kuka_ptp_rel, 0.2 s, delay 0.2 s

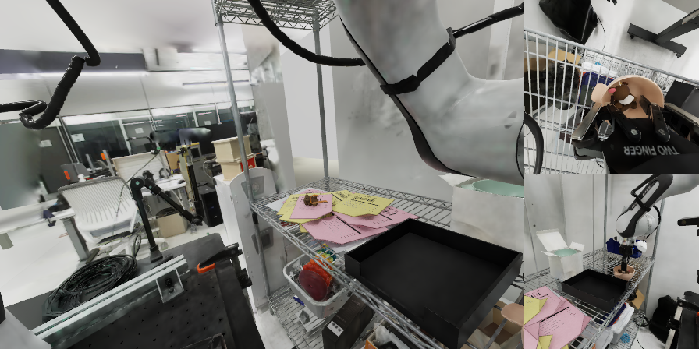R joints -24 55 2 -84 -2 139 -42, 658 -267 33, 0 0 -100, -35 94 0, 60. Camera 308 -266 342, 32 92 -23, 92 -36 -16

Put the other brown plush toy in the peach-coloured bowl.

PTP_REL {A1 1.43, A2 -4.90, A3 -0.75, A4 -2.40, A5 0.94, A6 -2.30, A7 4.84}
GRIP(60.1)
